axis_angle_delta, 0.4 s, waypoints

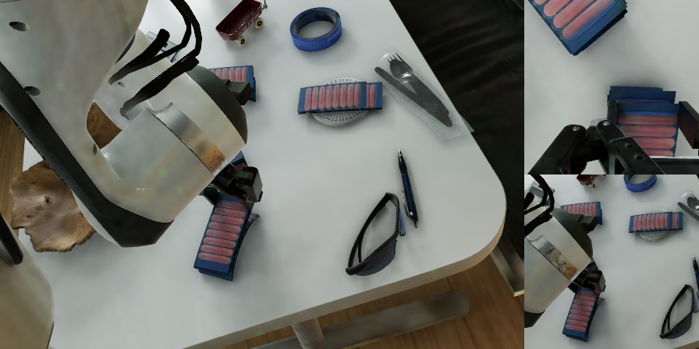R 391 81 59, 13 -4 -99, -15 -99 2, 56. Camera -17 -219 717, 54 31 -78, 18 -95 -25

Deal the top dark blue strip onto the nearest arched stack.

position: 0.7 0.7 -0.4; rotation: 0.71 -0.70 -0.02 1.4; gripper: 4.5
